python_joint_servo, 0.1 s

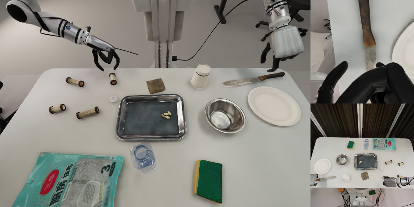R joints 61 -88 -55 -56 -109 89 -31, 282 -243 60, 5 -13 -99, -35 93 -14, 41, tips -36 90 123, -52 123 139, -39 71 78, -49 76 61, -64 78 50. L joints -27 -72 23 -105 47 83 34, 268 430 68, 3 -24 -97, 100 8 2, 43, tips 23 89 128, 42 128 144, 33 73 79, 47 77 69, 61 81 58. Camera 719 7 469, -53 -6 -84, -5 100 -4
right.servo_j([1.056, -1.543, -0.955, -0.984, -1.900, 1.558, -0.547])
right.gripper.move(0.041)
right.move_thumb(-0.036, 0.090, 0.123)
right.move_index(-0.052, 0.123, 0.139)
right.move_middle(-0.039, 0.071, 0.078)
right.move_ring(-0.049, 0.076, 0.061)
right.move_little(-0.064, 0.078, 0.050)
left.servo_j([-0.471, -1.263, 0.409, -1.833, 0.827, 1.444, 0.588])
left.gripper.move(0.043)
left.move_thumb(0.023, 0.089, 0.128)
left.move_index(0.042, 0.128, 0.144)
left.move_middle(0.033, 0.073, 0.079)
left.move_ring(0.047, 0.077, 0.069)
left.move_little(0.061, 0.081, 0.058)

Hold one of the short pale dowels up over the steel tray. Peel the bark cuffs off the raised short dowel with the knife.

right.gripper.move(0.048)
right.move_thumb(-0.036, 0.090, 0.122)
right.move_index(-0.052, 0.122, 0.139)
left.servo_j([-0.446, -1.256, 0.381, -1.766, 0.751, 1.387, 0.515])
left.gripper.move(0.035)
left.move_thumb(0.023, 0.090, 0.127)
left.move_index(0.042, 0.126, 0.144)
